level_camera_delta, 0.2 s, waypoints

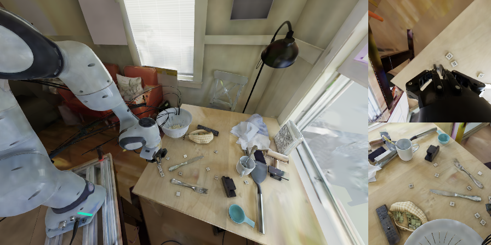R -175 677 372, -2 100 -1, 87 2 50, 17. Camera 709, -1 68 73, 100 2 0

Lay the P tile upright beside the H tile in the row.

R485512504500500498483
